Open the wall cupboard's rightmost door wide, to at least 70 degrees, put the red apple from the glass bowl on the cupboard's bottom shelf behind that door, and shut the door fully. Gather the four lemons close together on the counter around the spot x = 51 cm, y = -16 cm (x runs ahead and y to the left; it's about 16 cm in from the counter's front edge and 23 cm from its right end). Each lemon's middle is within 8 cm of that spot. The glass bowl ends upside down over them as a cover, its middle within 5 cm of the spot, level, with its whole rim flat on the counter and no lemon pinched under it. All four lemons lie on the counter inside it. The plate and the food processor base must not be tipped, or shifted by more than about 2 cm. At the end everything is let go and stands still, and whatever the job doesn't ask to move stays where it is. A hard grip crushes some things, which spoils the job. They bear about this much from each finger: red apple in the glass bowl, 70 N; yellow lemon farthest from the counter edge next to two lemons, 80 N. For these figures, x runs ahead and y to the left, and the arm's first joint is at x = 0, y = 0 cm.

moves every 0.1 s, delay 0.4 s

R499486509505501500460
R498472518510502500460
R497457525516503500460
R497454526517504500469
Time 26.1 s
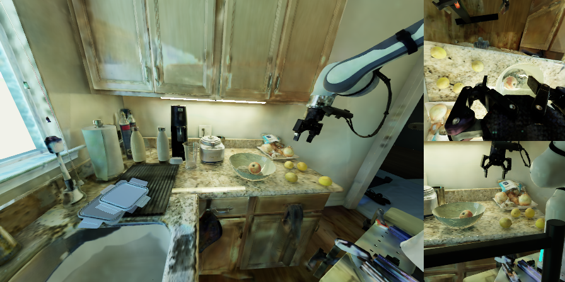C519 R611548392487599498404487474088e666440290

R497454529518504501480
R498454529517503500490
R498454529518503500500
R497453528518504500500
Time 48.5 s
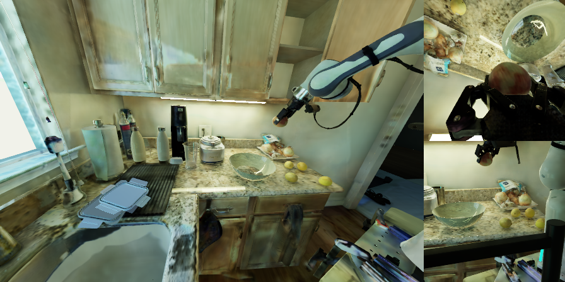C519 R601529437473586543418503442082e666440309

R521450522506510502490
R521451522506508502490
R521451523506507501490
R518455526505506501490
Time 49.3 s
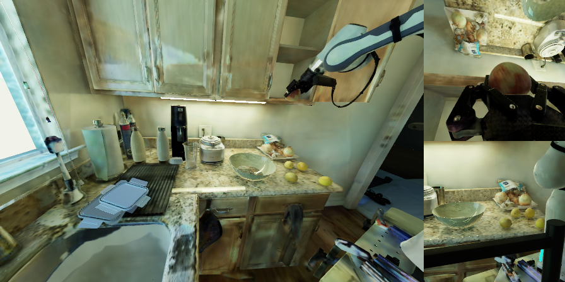C519 R619489454483575564404500474082e669440303

R499498537
R498500536
R498501536
R498501536
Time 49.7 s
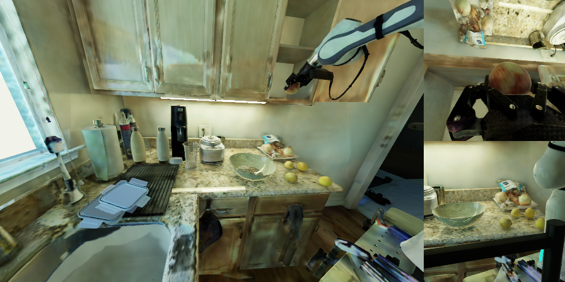C519 R623480468485573567402500479082e663440310

R498501535
R498502533
R498501529
R499501524
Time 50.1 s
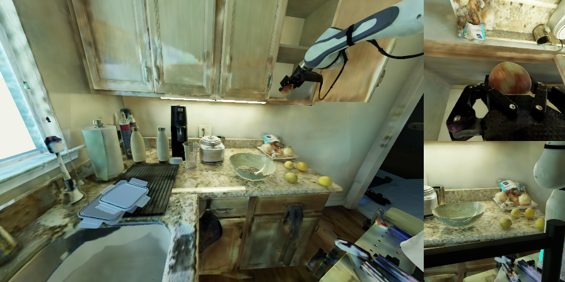C519 R622481482485573567402500479082e655443323

R499500519
R499500515
R499499508
R499501506
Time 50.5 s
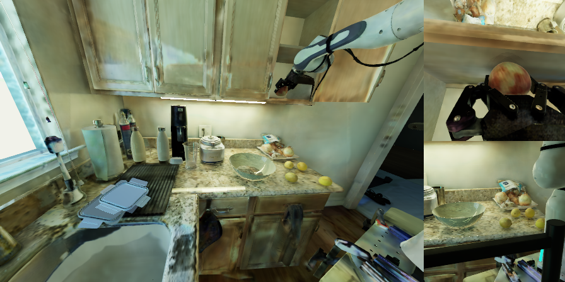C519 R621483495486573567402500479082e648448334

R499503505
R500504506
R500504507
R499501505
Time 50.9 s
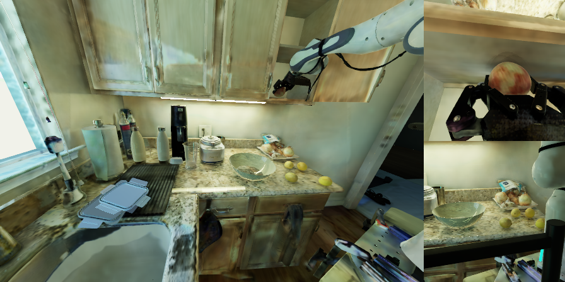C519 R621484500485573567402500479082e646452340

R500502505
R500503504
R499501503501500500514
R499501502501500500506
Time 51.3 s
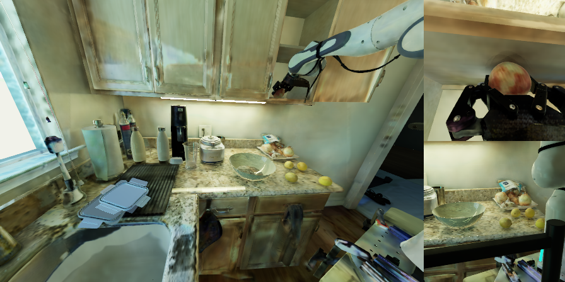C519 R621486502485573567402500478082e645453342

R500501501501500500506
hold
hold
hold
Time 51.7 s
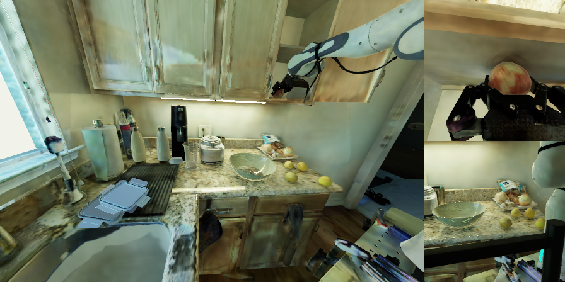C519 R621486503485573567402500478084e645453343

hold
hold
hold
hold
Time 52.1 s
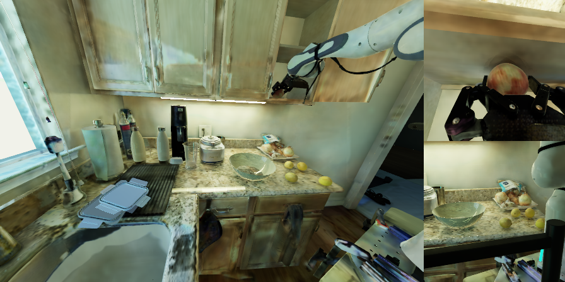C519 R621486503485572568402500479088e645453342

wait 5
R500495486
R502489473
R503485465
R504488466
R503494468
R501494467
R501495464
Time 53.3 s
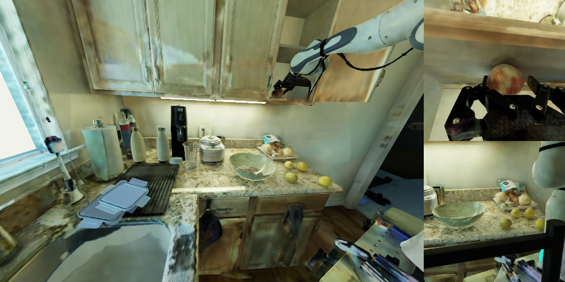C519 R621483496484572568402500478088e647450336

R500497464
R498501465
R498500466
R499500465
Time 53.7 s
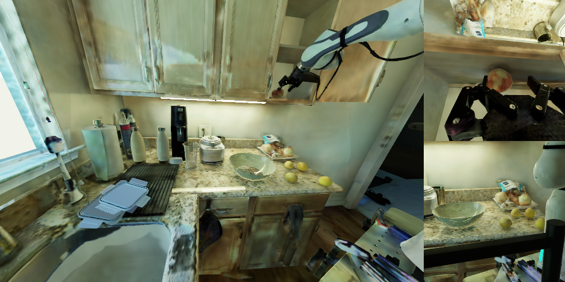C519 R622480483485572568402500478088e654443323

R499500465
R500501465500500500460
R500502465500498500460
R501502466500498499460
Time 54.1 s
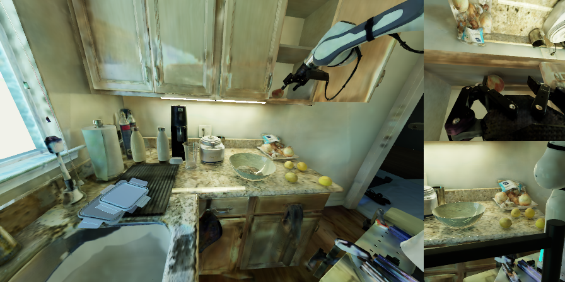C519 R621480468485572567402500478088e663440311

R503502465499497499460
R503503465499497499460
R504503465499496499460
R503504465499496499460
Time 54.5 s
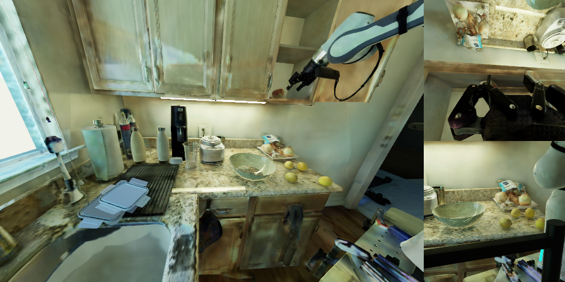C519 R620480453483572567403499476069e671440299

R504504465499496499467
R504503466499495499477
R505503465499495499488
R505503465499495499500
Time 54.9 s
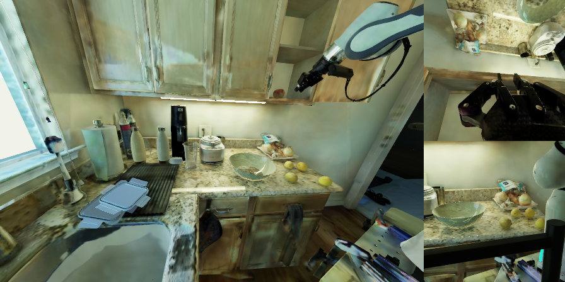C519 R620482439479573565405500470028e679442288

R503503465499495500500
R506503465499495500500
R508503465499494500500
R509503466499494500500
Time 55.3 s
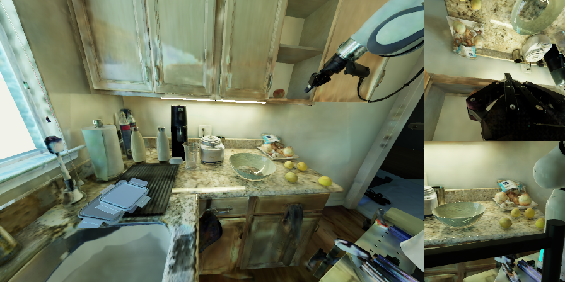C519 R622483424475575562407500463000e687447277

R511503467500494500500
R514503468500493500500
R516503468500493500500
R518502469500493500500
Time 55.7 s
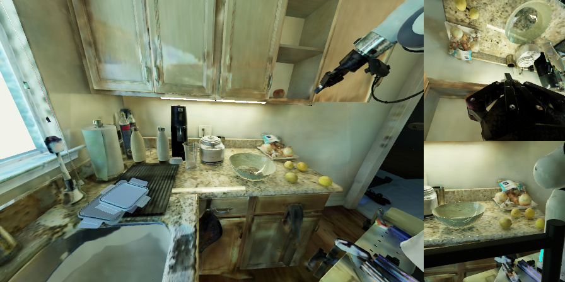C519 R624485409470575558411500455000e696455266

R520502470500493500500
R521502471500493501500
R524501472501492501500
R526501474501492501500
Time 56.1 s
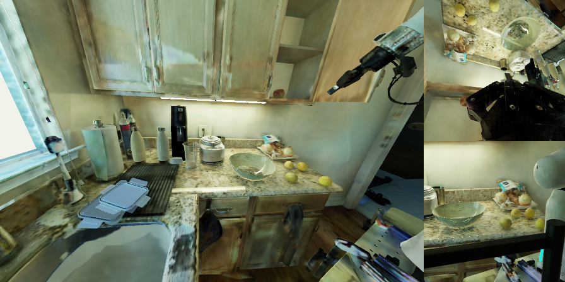C519 R630486396464575555416500446000e705467256

R527502475501493501500
R528501477501492501500
R529501478501492501500
R531501479501492501500
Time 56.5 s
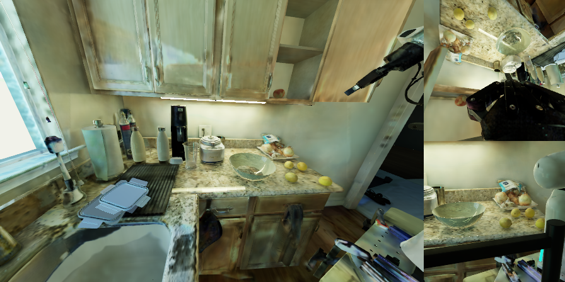C519 R638487384457574551423499436000e712482249

R533501484502492501500e493519486
R536501489502493501500e489511486
R538501499501494502500
R538500505501493502500
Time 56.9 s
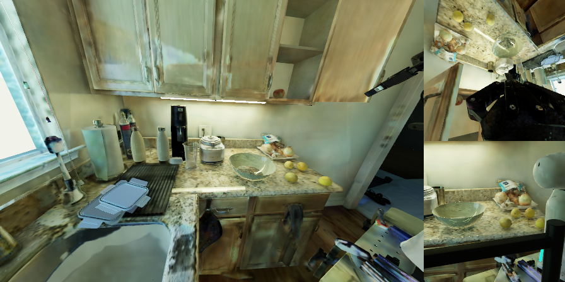C519 R649488375449573546432499427000e716496243

R535499511502493503500e504489507
R534499517502495503500e501481508
R534500518501497502500
R533500519501496502500
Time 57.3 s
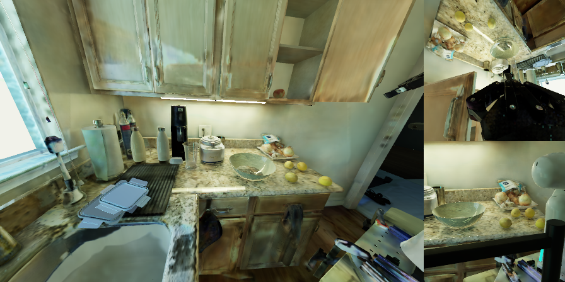C519 R663489372442570543440500420000e714502240

R529499523502495503500
R529498526502495503500e515484524
R528499526501497502500e510481521
R517498525501498501500
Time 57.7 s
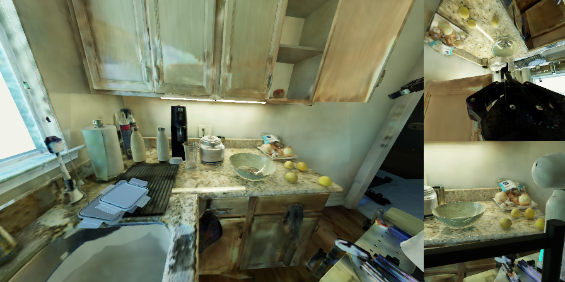C519 R675489378436566540447500415000e716497244

R504497523501499501500
R497499522501499502500
R503500514
R503499508
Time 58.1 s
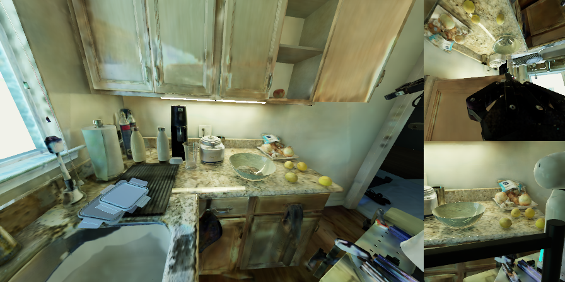C519 R685488389430562537453500412000e722493253

R501499508
R499500510
R499499510500500500500
R501499508
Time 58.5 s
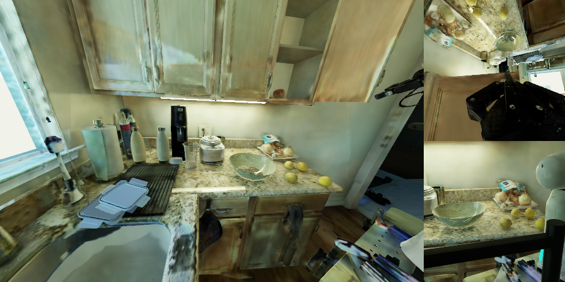C519 R683488396428559536455500410000e726490259

R501499507
R500499507
R501499507
R503499504
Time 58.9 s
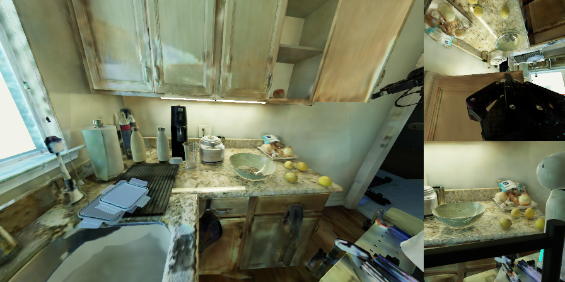C519 R682488399428559536456500410000e727489262

R504500502
R504500501
R504500501
R503499500
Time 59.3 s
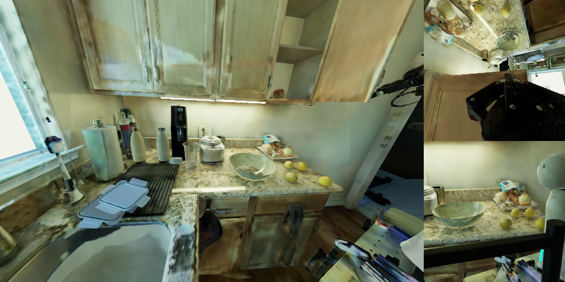C519 R680488401428559536456500410000e727488263

R503499501
R503500500
hold
hold
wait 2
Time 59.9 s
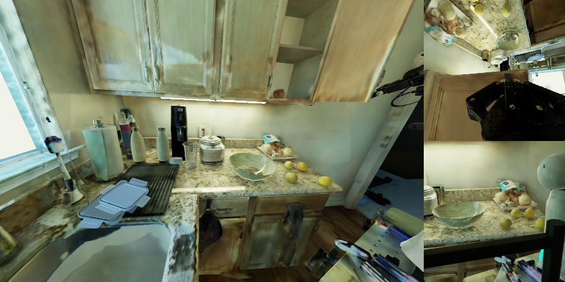C519 R681488401428559536455500410000e727488264

hold
R486500506500502501500
R472500512500504501500
R465500514501504500500
R467500512500506500500
R467499510500508501500
R466500510501509501500
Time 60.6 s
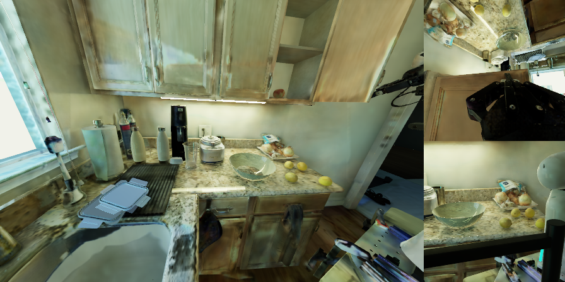C519 R678488402428559537454499411000e727487264

R466501512501510500500
R467500513500510500500
R468500513500510500500
R468500515500510501500
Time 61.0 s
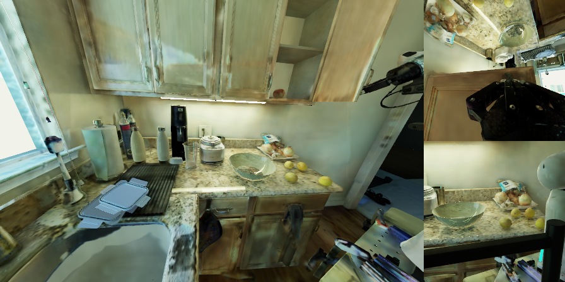C519 R665487407432559543446500416000e725483264

R469500517501511501500
R470500518501511500500
R471500520500511500500
R473500521500511500500
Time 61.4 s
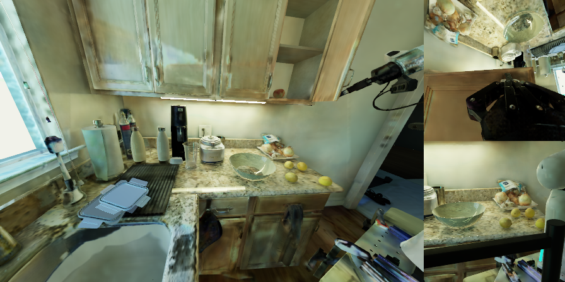C519 R651487412439559553435500424000e719474265

R474500522500510500500
R475500524500510500500
R476499526500510500500
R478498527501511500500
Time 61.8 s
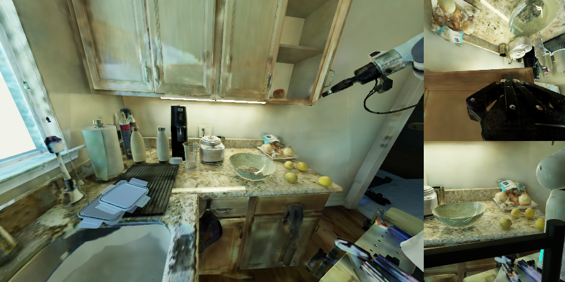C519 R638488419448559561424500435000e710463270

R479499528501511501500
R481499529500511501500
R482499529500510500500
R483498531500511499500
